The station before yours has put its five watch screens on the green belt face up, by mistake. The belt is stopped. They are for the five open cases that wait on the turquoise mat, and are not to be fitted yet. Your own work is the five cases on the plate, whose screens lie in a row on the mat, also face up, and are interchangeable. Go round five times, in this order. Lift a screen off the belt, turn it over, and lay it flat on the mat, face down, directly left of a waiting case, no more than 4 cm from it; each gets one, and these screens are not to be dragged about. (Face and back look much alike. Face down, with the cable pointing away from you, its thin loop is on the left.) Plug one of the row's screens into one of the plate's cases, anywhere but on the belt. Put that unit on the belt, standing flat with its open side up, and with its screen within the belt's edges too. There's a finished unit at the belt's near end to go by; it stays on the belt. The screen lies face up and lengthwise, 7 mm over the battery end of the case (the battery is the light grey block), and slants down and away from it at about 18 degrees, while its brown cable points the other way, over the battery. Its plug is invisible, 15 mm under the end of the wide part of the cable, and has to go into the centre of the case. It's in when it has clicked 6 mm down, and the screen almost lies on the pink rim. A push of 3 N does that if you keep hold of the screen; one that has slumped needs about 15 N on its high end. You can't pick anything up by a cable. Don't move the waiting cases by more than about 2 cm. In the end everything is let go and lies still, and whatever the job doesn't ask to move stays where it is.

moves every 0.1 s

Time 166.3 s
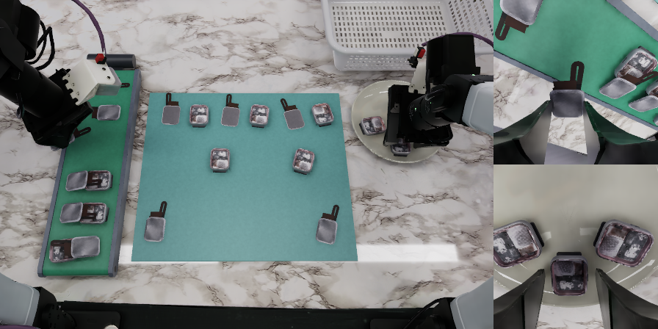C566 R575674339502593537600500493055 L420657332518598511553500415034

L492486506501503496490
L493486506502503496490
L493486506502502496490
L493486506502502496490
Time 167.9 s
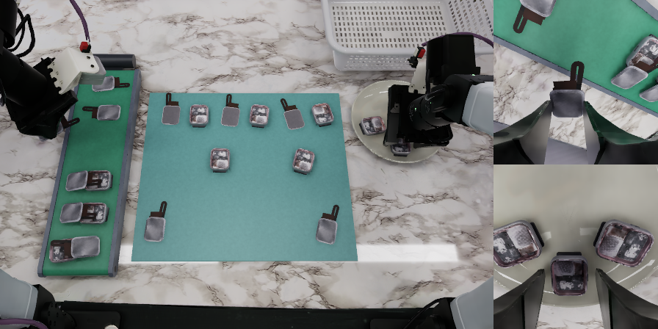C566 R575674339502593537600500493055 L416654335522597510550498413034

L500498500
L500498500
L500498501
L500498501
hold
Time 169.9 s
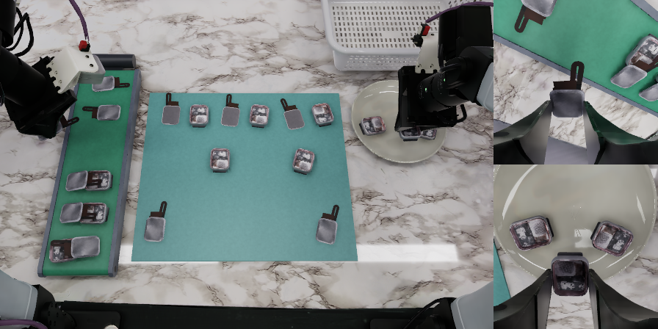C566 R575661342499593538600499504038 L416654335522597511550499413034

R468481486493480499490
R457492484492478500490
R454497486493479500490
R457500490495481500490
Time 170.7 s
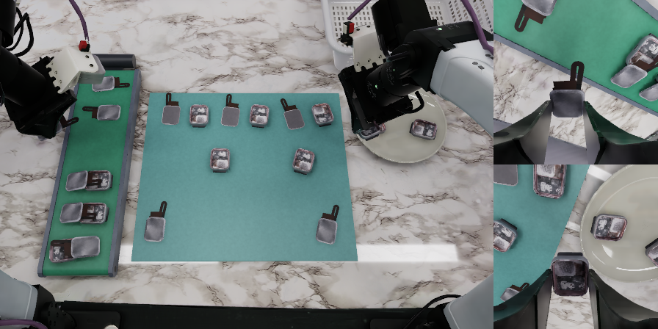C566 R550655338487595530591500541038 L416654335522597511550499414034

R453510493494480501490
R457510493495481501490
R454509492496481501490
R453509491496480501490
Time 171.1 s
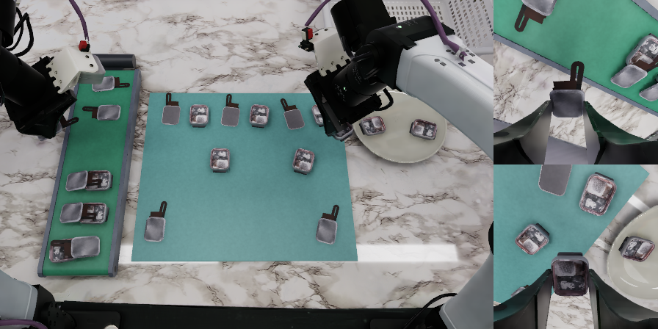C566 R537656338481595525582501557038 L416654335522597511550499414034

R456509492496481501490
R454509492496480501490
R454510491496480501490
R457510491496482501490
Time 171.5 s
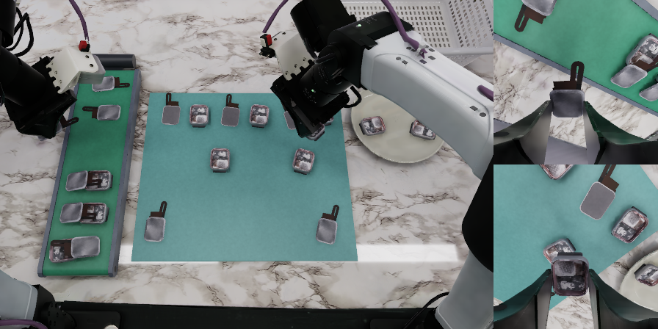C566 R524656337475595521571502571038 L416654335522597511550499414034

R455510490497481502490
R454511489497480502490
R457511490497481502490
R454511490497480502490
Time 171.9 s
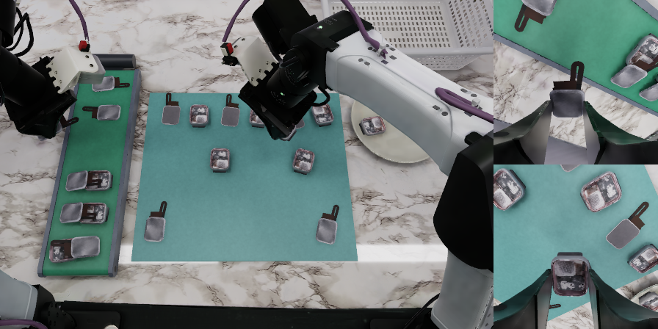C566 R511656336470594517557503582038 L416654335522597511550499414034

R453511490497479502490
R456511490497481502490
R454511489498480503490
R454512487498479503490
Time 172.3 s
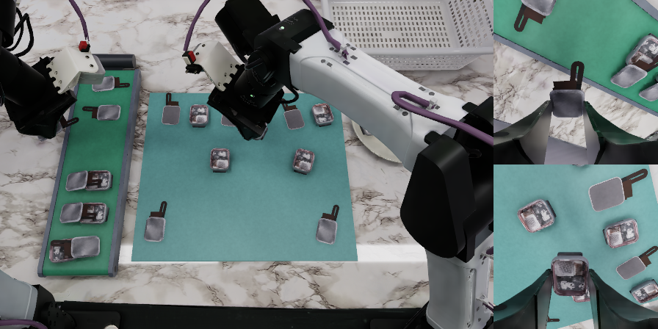C566 R498656336464593513542503591038 L416654335522597511550499414034

R457511488498481503490
R454512488498480503490
R453512486498479503490
R456513487498480503490
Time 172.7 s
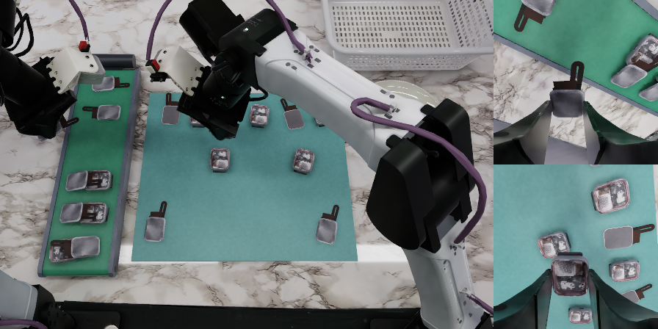C566 R485655336458591509525502597038 L416654335522597511550499414034

R456518485499480503490
R457522484499480503490
R460523486499481503490
R468529487498486502490
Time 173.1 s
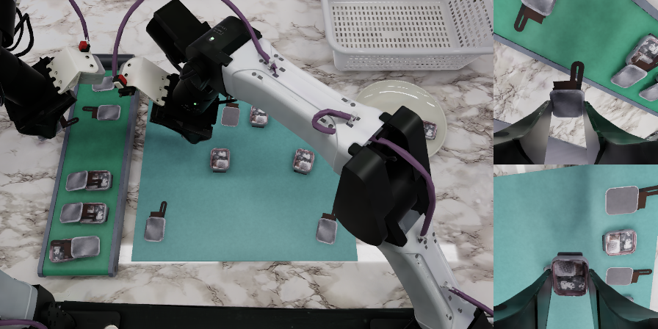C566 R473658335454589504508500600038 L416654335522597511550499414034

R479533488497490501490
R487533490496494500490
R488532493497496500490
R489532492497497500490
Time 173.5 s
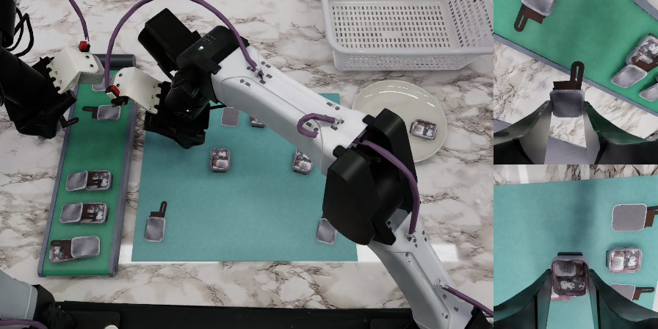C566 R470662334453588502504500600038 L416654335522597511550499414034

R491532491497497499490
R492531490496497499490
R492529491497497500490
R493530492497497500490
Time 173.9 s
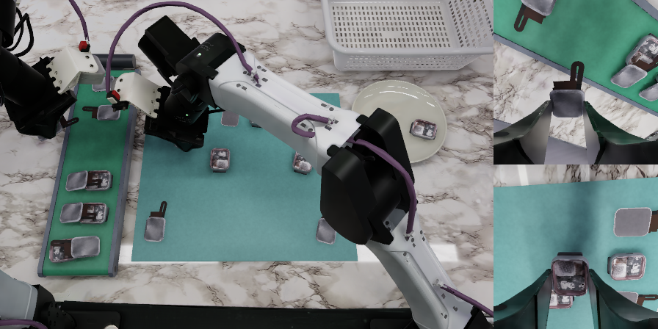C566 R469665334453588502504500600038 L416654335522597511550499414034

R494531491496497499490
R494527491497497500490
R493523492497497500490
R494522491497497500490
